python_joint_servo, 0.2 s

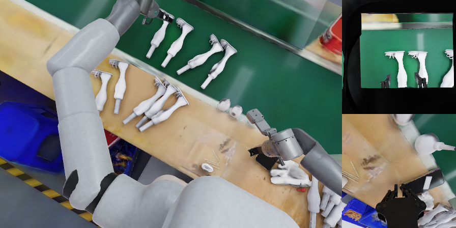R joints 80 42 -113 -106 109 60 -32, 317 -149 57, 0 0 -100, 79 -61 0, 11. L joints -73 48 85 -50 -96 50 10, 605 437 114, 44 3 -90, 7 -100 0, 72. Camera 117 114 962, 18 10 -98, 49 -87 0
right.servo_j([1.393, 0.734, -1.970, -1.854, 1.907, 1.045, -0.559])
right.gripper.move(0.011)
left.servo_j([-1.267, 0.835, 1.492, -0.874, -1.679, 0.867, 0.172])
left.gripper.move(0.072)

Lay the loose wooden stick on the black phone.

right.servo_j([1.392, 0.673, -1.987, -1.899, 2.023, 0.998, -0.689])
right.gripper.move(0.009)
